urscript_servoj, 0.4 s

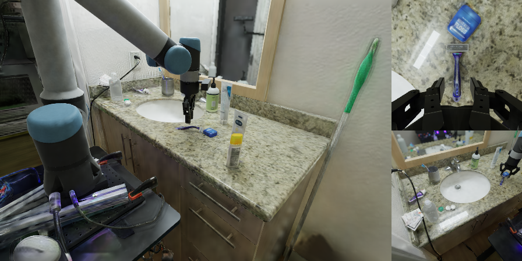R joints -204 -88 125 -128 -90 34, 445 -53 63, 0 0 -100, -85 -52 0, 40. Camera -92 -575 375, 66 60 -45, 68 -73 3
servoj([-3.5625, -1.5340, 2.1852, -2.2261, -1.5740, 0.6005])
rq_move(136)

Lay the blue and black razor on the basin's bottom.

servoj([-3.5666, -1.4559, 2.2217, -2.3386, -1.5740, 0.6051])
